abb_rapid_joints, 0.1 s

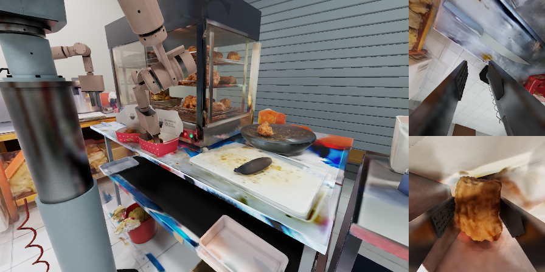R joints -55 102 27 -67 16 81 73, 373 11 27, 25 11 -96, -15 -98 -15, 64. L joints 57 33 -55 -105 -64 99 -67, 314 584 175, 1 0 -100, 57 -82 1, 32. Camera -74 -723 335, 71 63 -31, 67 -75 0
T_ROB_R: MoveAbsJ [-54.7,102.3,26.5,-66.8,16.0,81.0,72.8], vmax, fine, tool0;
T_ROB_R: g_MoveTo 63.8;
T_ROB_L: MoveAbsJ [57.1,32.9,-55.2,-105.5,-64.3,98.9,-67.0], vmax, fine, tool0;
T_ROB_L: g_MoveTo 31.6;

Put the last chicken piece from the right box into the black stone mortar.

T_ROB_R: MoveAbsJ [-54.4,102.2,26.6,-67.8,16.3,82.2,73.0], vmax, fine, tool0;
T_ROB_R: g_MoveTo 57.8;
T_ROB_L: g_MoveTo 30.7;
